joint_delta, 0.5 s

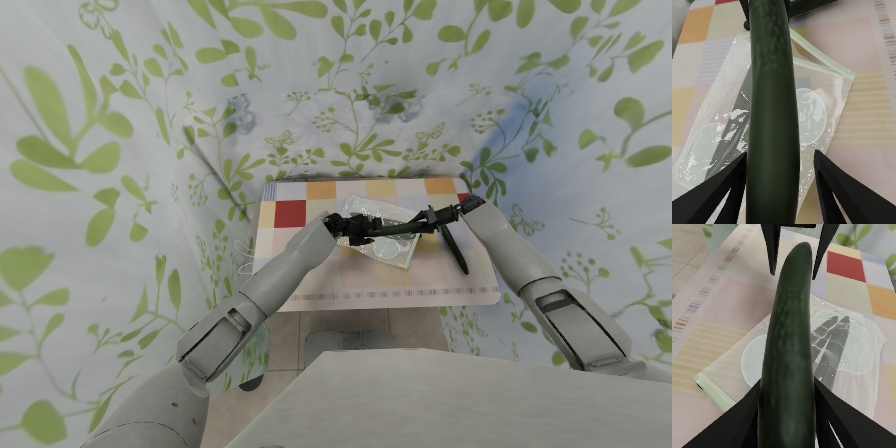R joints -16 -31 25 59 2 31 77, 523 -232 151, -7 82 -57, 97 20 16, 37. L joints 17 20 -47 -77 -14 11 46, 504 -73 150, 13 -69 -71, -99 -1 -17, 54. Torso joints -65. Base. Camera 161 58 961, 43 0 -90, -3 -100 -1

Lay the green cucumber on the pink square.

R500500501500500500501463 L503498499506499497496446 B500500500
